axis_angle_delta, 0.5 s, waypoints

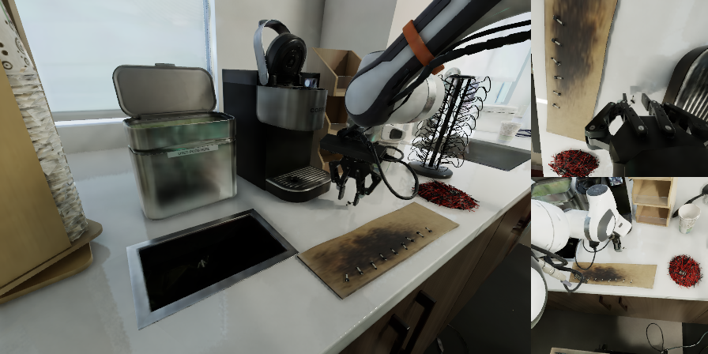R 579 -18 26, 0 -1 -100, 97 23 0, 39. Camera 262 484 331, 74 -53 -42, -56 -83 4

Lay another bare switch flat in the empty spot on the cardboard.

position: -0.1 0.0 -0.9; rotation: 0.00 0.01 -1.00 2.6; gripper: 3.0
